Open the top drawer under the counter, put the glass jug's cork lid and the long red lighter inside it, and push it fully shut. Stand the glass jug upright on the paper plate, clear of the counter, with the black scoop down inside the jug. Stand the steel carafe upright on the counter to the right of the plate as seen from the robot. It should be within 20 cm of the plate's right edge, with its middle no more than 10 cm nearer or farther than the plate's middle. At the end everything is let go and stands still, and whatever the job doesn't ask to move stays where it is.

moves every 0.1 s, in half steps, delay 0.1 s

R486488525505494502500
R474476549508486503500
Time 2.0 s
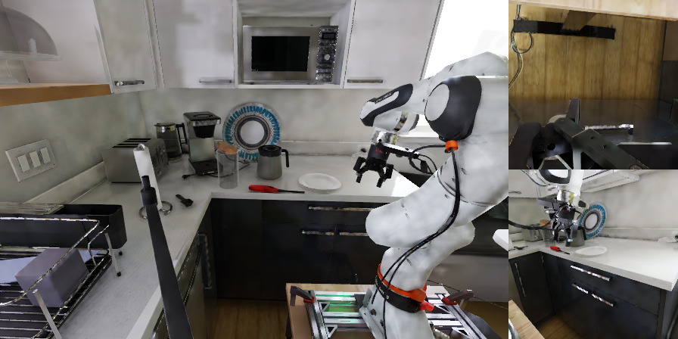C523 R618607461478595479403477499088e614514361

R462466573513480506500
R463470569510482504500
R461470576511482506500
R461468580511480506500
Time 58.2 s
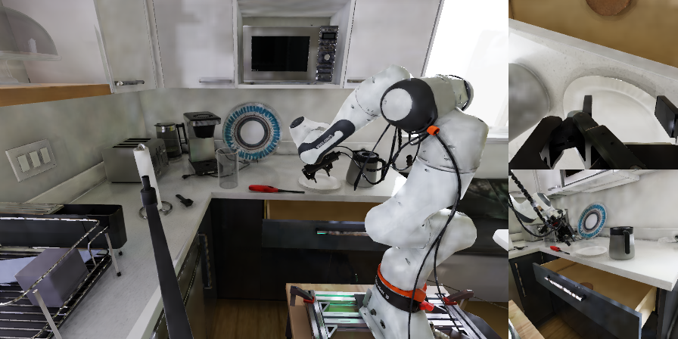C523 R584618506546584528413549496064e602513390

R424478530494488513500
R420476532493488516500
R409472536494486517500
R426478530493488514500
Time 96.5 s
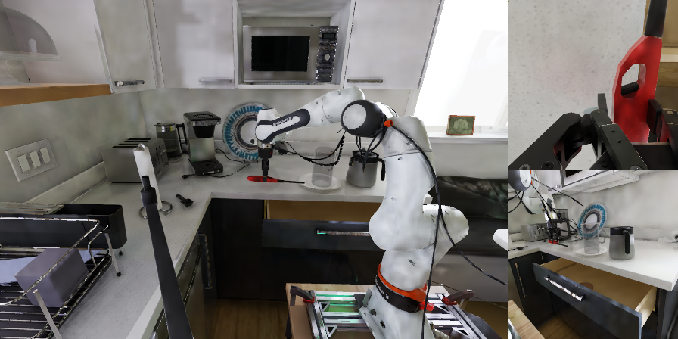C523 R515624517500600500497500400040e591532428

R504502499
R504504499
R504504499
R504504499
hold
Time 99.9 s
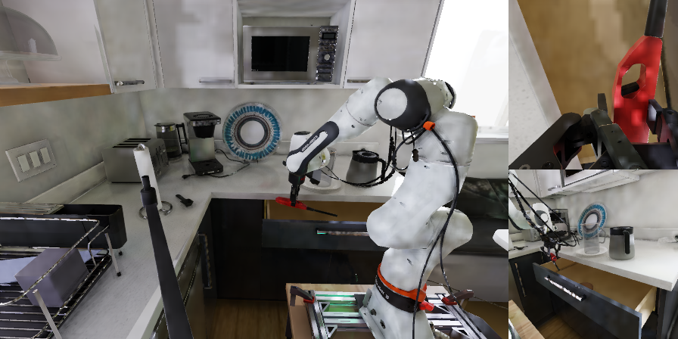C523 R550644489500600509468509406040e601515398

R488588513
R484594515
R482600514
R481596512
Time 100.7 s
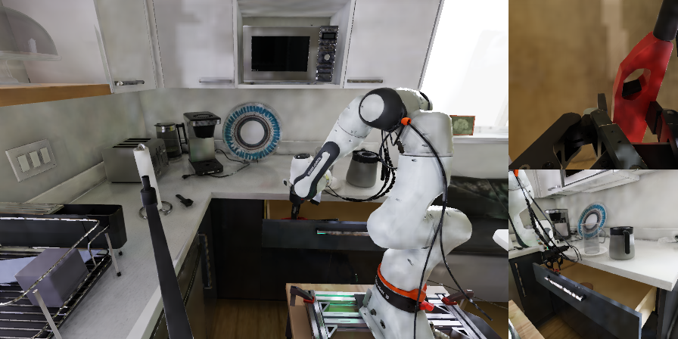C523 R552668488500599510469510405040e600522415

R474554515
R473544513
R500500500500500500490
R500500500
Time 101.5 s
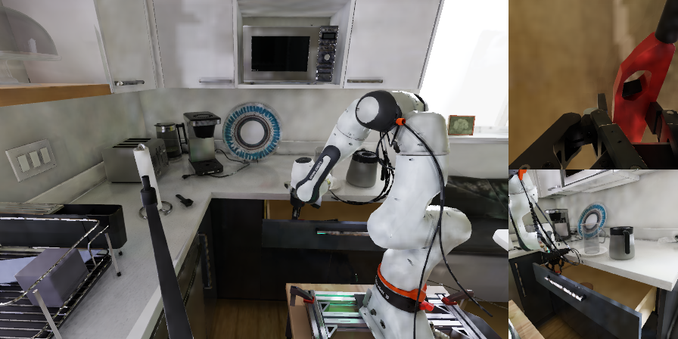C523 R553671489499599511469510406040e600523418

R495500498
R494506502499498498516
R495512509501498497516
R495520509501498497516
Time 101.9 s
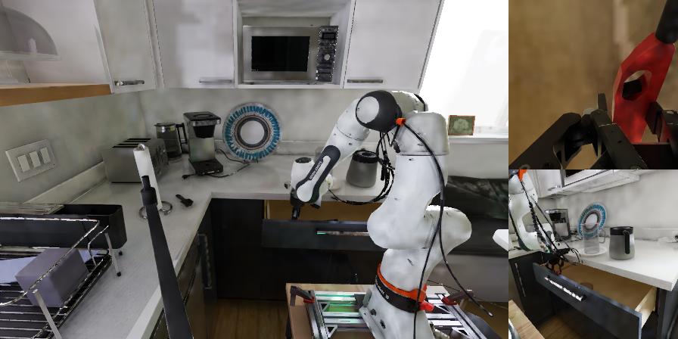C523 R553671489499599511469510405042e600524418

R496528510501498497511
R496534510
R493536514
R491534516
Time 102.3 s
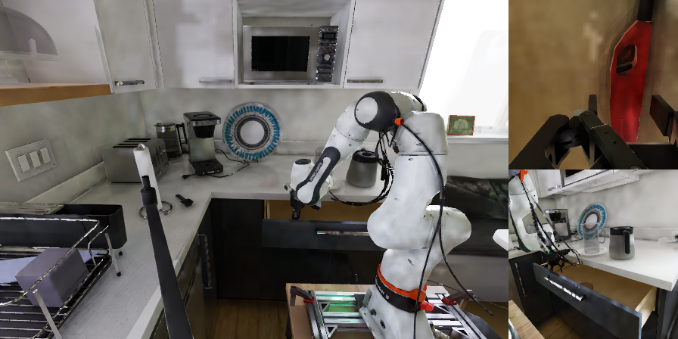C523 R553673488500599510470510405056e600524419

R491534516
R489536515
R488534513
R488532513
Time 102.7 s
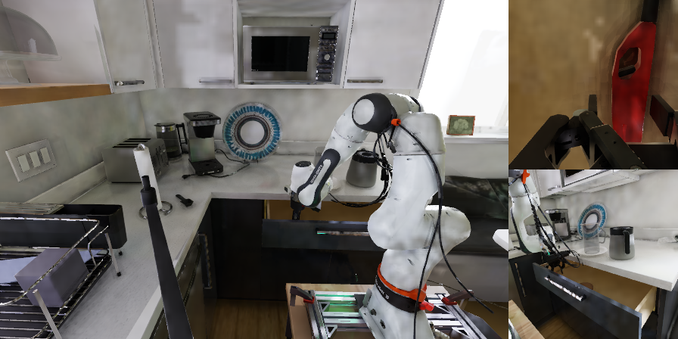C523 R553676488500599511470510405056e599526421

R488532513
R490526513
R490522513
R490518513
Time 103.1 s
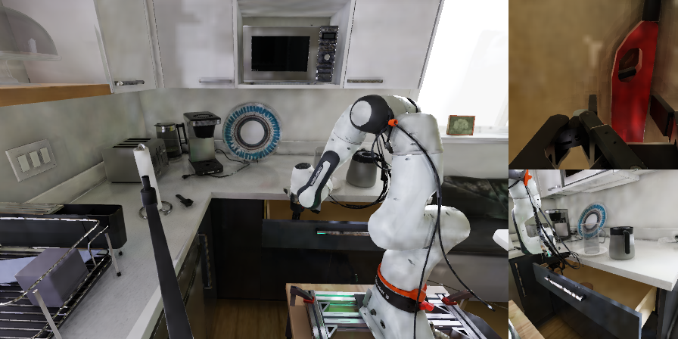C523 R553678488500599511470510405056e598527423

R490516513
R491516514
R490514513
R494510513
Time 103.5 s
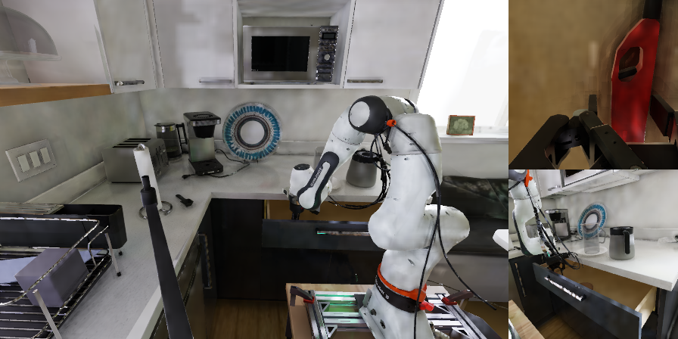C523 R552679489500599511470511405056e598528424

R498504512
R501500508
R501498504
hold
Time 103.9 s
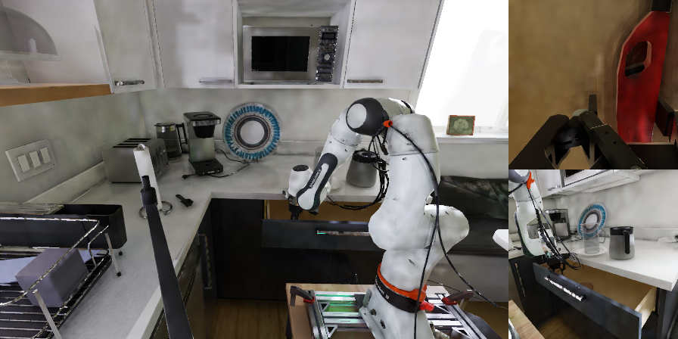C523 R552681490500599511470511405056e597529426

R501496497
R501496497
R501496497
R501496497
R501496497
R501496497
R501496497
R501496497
R501496497
R501496497
R501496497
R501498497
R500498496
R502500495
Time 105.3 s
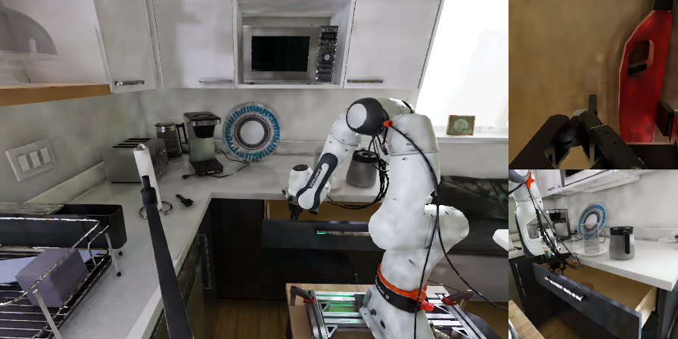C523 R552680490500599512470511405056e597529426

R502500495
hold
hold
hold
hold
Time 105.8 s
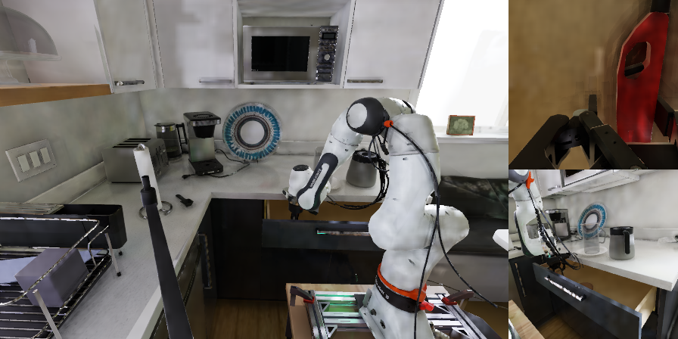C523 R552680490500599512470511405056e597528425

hold
R501468502
R501434502
R504404500
R510388498
R515382494
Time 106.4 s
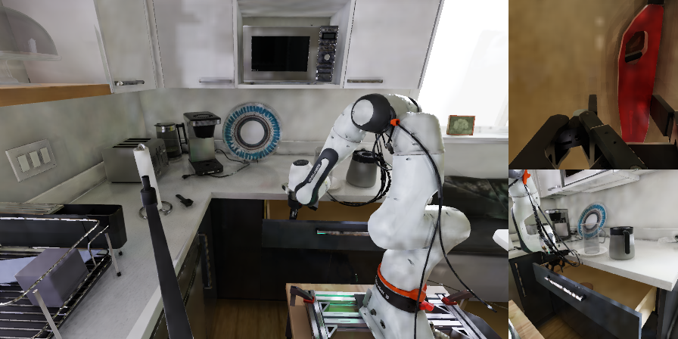C523 R550672491499599512469511406056e599525420

R516382491
R513376488499496496500
R510368487499494496500
R501386470499482487492
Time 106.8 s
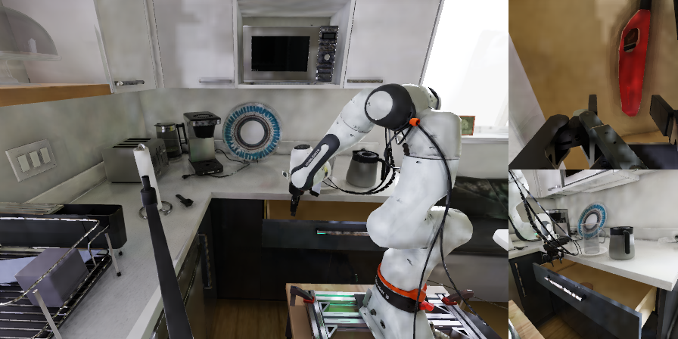C523 R551655491500599512469512406056e601518406

R492406454499470481492
R483442440500460474487
R476470434500454472493
R477490436501452470487
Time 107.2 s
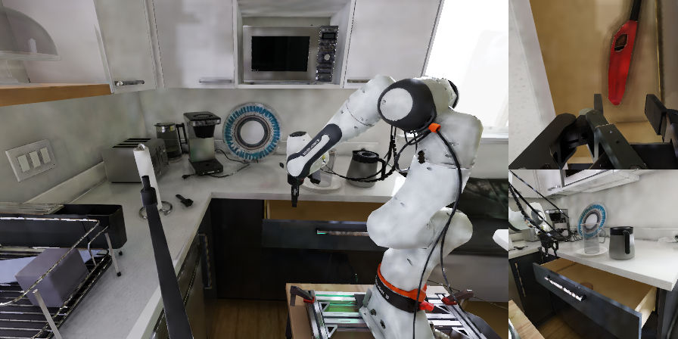C523 R549641485508599514483515403044e600514393

R478498440501452470492
R480498444501452470487
R478496444501452470493
R476494445503450469488
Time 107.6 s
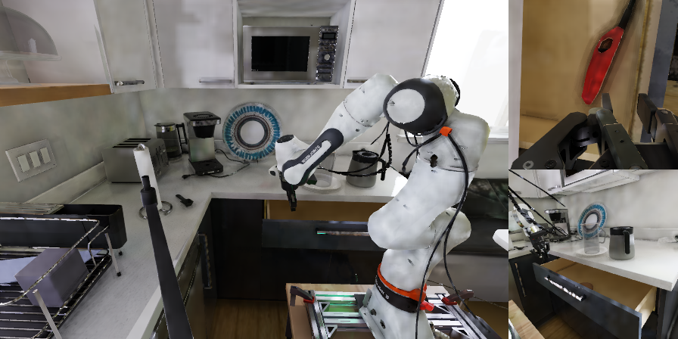C523 R545641475519597518508516402029e599514388

R476494445503450469493
R477494447503450469487
R475494448503450469493
R474500452503450469488
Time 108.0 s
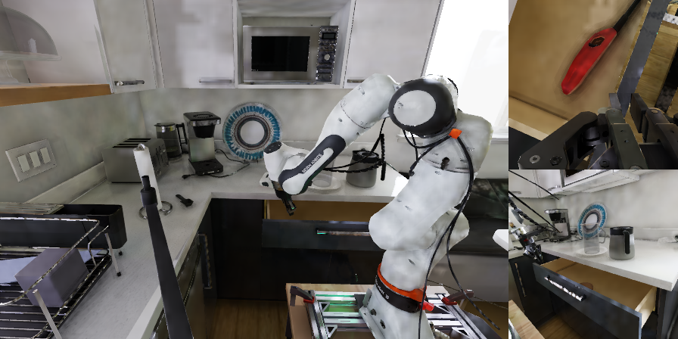C523 R542642465529593525534514407015e597513385

R474504452503450469494
R477518458503450469490
R475532460501452470500
R478558472500454472495
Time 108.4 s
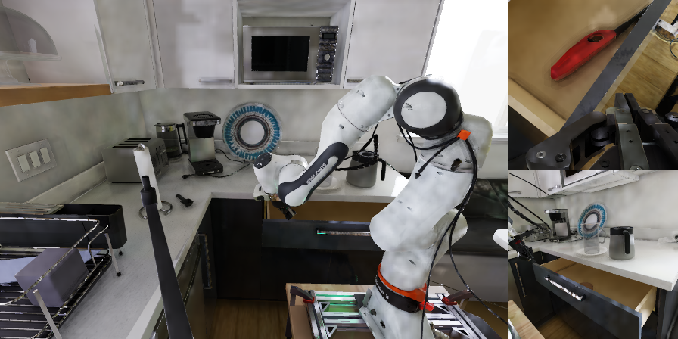C523 R539643457536586535557510418003e596514384

R477582481498458473500
R478582489496468480500
R478590504494470481500
R478592520496466478500
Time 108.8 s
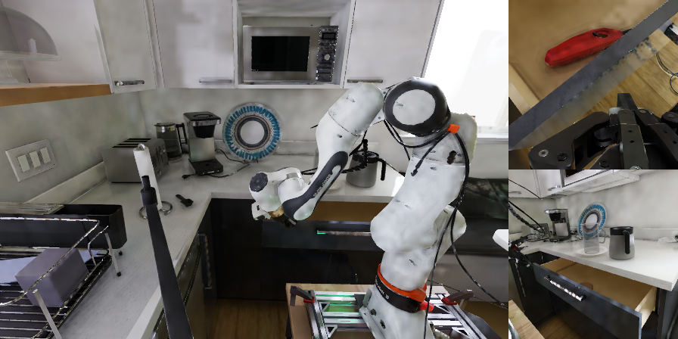C523 R539651454539580545574502433000e593515391

R476570538498468479500
R472548548497472482500
R472528554498476484500
R471514557498476484500
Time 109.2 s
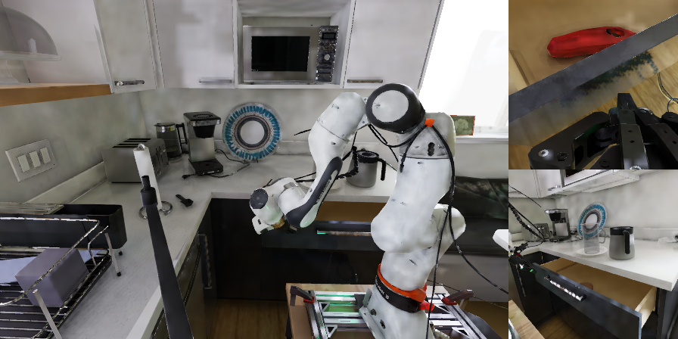C523 R540660458540576552584493446000e589519403

R473508556498474484500
R475508557497474482500
R479506577499470481500
R478504597500468478500
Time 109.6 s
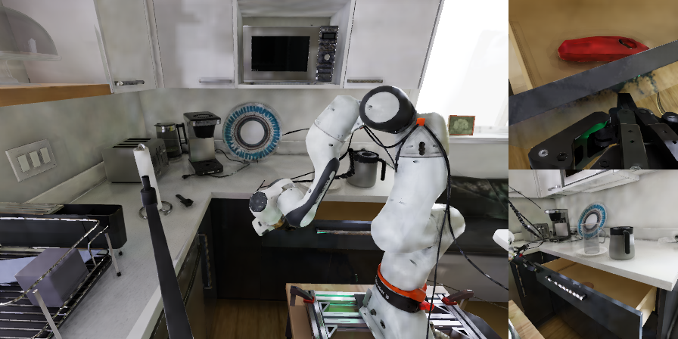C523 R540661464539573557589486457000e588521407

R479504614500474483500
R478504623499480487500
R476506617499486492500
R477506619500490494500
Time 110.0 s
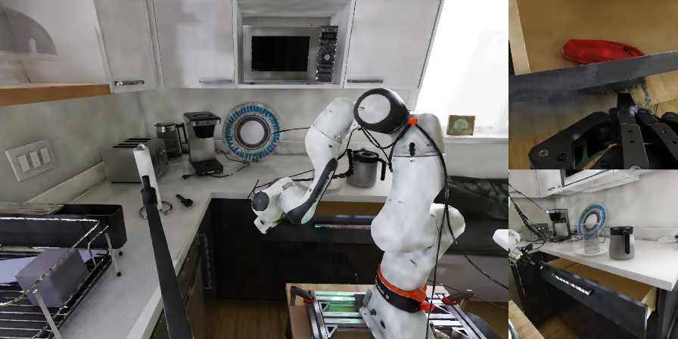C523 R540661475538569561592479467000e588523412

R477508621499490496500
R480508611499492496500
R480510616499492496500
R480510618497492497500
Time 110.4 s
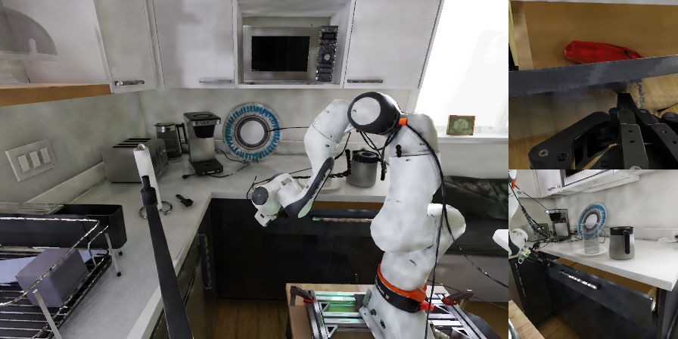C523 R540660489538567563592476470000e588526417

R479512603497492499500
R480512601498494501500
R481514594
R482514578
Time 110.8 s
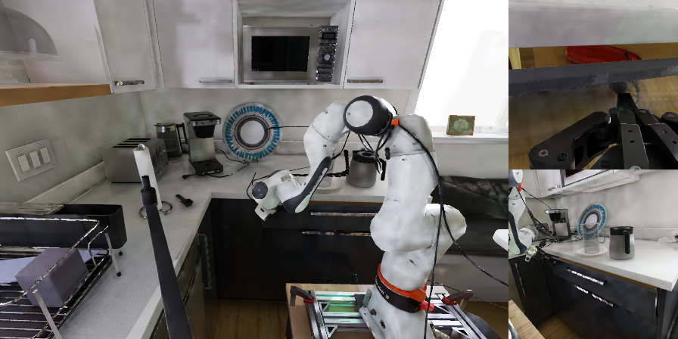C523 R540660500538567564592475471000e588529422

R481516572
R481516566
R481516561
R481516551496496501500
